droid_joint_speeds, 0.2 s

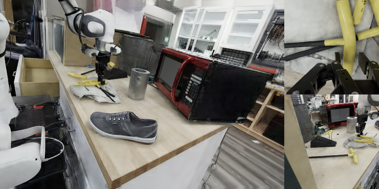R joints 24 -5 -19 -151 -3 147 4, 426 39 50, 0 0 -100, -4 100 0, 38. Camera 127 -662 311, 61 70 -37, 78 -59 19

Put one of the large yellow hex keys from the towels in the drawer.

[0.00, 0.07, 0.01, -0.01, 0.04, 0.08, -0.02, 0.57]
